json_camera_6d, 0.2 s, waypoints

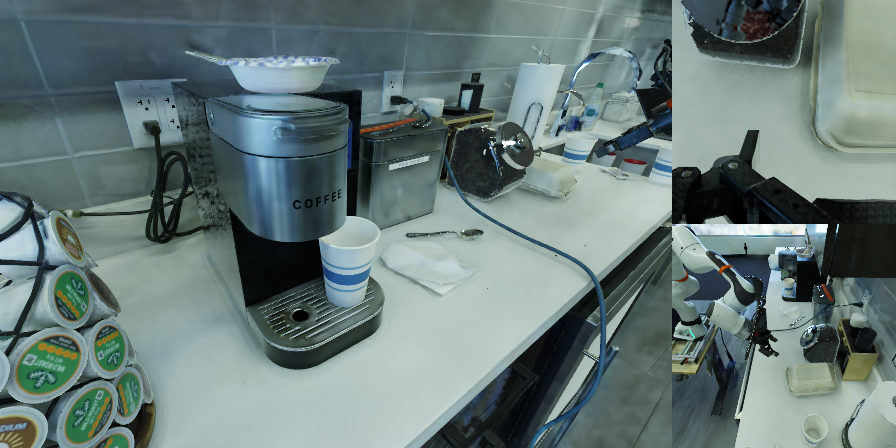R 645 -178 791, -50 35 79, 73 -32 60, 89. Camera 387, 1 -87 -49
{"arm": {"position": [0.645, -0.178, 0.791], "rotation": [-0.464, -0.881, 0.093, 0.730, -0.321, 0.604], "gripper": 0.089}}

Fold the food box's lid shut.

{"arm": {"position": [0.644, -0.176, 0.794], "rotation": [-0.468, -0.879, 0.094, 0.729, -0.323, 0.604], "gripper": 0.089}}
